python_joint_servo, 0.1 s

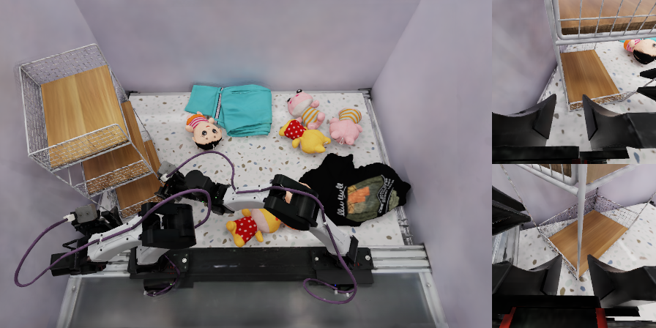R joints 68 131 86 36 -3 -1, 224 299 132, 30 94 -15, 95 -31 0, 50. L joints 101 52 23 -46 81 73, 137 459 144, 96 22 -15, 23 -97 2, 51. Camera -150 6 980, 47 0 -88, -1 -100 -1
right.servo_j([1.195, 2.280, 1.499, 0.633, -0.060, -0.023])
right.gripper.move(0.050)
left.servo_j([1.759, 0.906, 0.410, -0.810, 1.415, 1.277])
left.gripper.move(0.051)

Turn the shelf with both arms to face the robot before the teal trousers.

right.servo_j([1.193, 2.298, 1.538, 0.627, -0.067, -0.024])
left.servo_j([1.689, 0.818, 0.340, -0.442, 1.379, 0.903])
left.gripper.move(0.050)
